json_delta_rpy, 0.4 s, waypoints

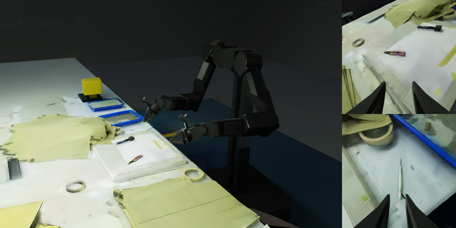R 487 -169 83, 56 -29 -77, -49 -87 -2, 23. L 485 314 149, 77 -48 -42, -60 -78 -20, 40. Camera 1006 1677 819, -33 -88 -34, -94 35 0

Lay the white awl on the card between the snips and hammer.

{"right": {"position": {"x": 2.0, "y": 1.8, "z": -15.4}, "rotation": {"roll": 0.8, "pitch": 1.1, "yaw": -0.8}, "grip": 0.24}, "left": {"position": {"x": -0.2, "y": -0.2, "z": 0.1}, "rotation": {"roll": 0.1, "pitch": 0.0, "yaw": 0.0}, "grip": 0.41}}
